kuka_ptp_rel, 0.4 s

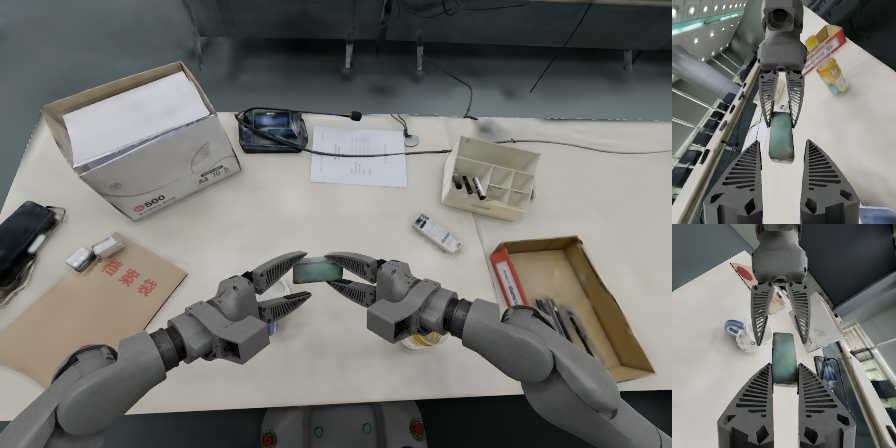R joints -37 -48 -37 -119 -13 -13 36, 530 32 180, 49 70 -52, 73 0 68, 45. L joints 57 54 10 -112 6 -8 -40, 518 96 183, 50 -71 -49, -73 -5 -68, 80. Camera 365 63 760, 42 -7 -91, -6 -100 5

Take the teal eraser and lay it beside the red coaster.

R: GRIP(29.8)
L: PTP_REL {A1 -1.77, A2 -1.19, A3 1.90, A4 1.02, A5 1.08, A6 0.27, A7 0.05}
L: GRIP(80.0)
